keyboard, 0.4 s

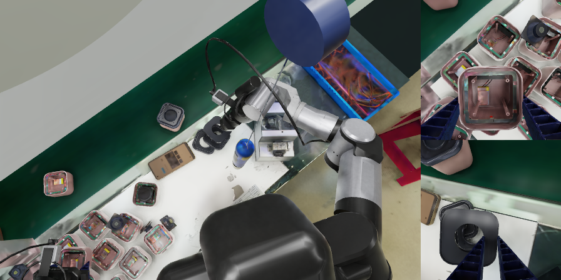R 51 1052 358, -41 91 9, 59 19 79, 21. L -418 981 -121, 0 93 38, 100 0 0, 83. Camera 1112, 0 96 27, 100 0 0

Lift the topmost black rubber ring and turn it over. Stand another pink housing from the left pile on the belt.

R> a49 r37 s38 k21 e14 j10 x21 L> a9 f4 w91 i2 q1 l1 x41
